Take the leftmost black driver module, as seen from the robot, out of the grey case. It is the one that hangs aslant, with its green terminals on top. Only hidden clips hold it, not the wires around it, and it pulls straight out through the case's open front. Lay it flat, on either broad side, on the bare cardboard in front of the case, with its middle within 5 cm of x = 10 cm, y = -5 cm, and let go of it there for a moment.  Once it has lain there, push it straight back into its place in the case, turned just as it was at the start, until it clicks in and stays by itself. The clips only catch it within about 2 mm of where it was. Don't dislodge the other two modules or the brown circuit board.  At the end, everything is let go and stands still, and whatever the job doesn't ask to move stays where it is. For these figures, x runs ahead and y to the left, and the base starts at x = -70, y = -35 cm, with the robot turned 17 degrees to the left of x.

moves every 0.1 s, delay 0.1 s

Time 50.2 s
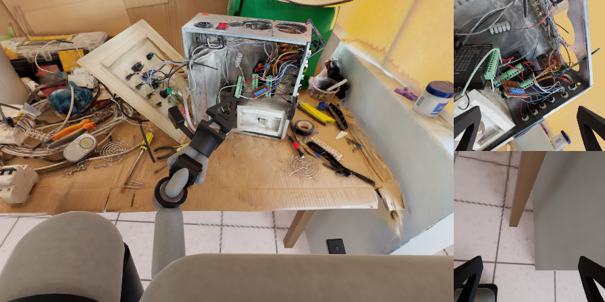C547 R583692316515567573598478500089e565606214 L501586372548469582525415453088e478614247

done
